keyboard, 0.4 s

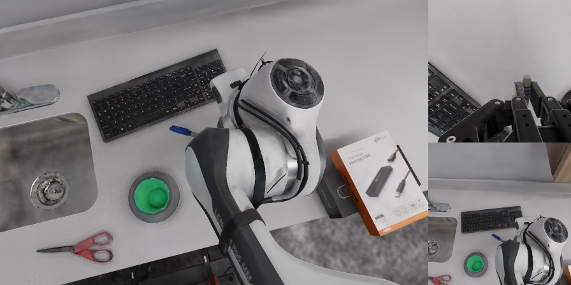R 13 657 183, -25 97 7, -26 0 -97, 10. Camera 758, 0 97 26, 100 0 0

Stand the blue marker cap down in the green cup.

> a20 r20 s22 k3 l11 x10
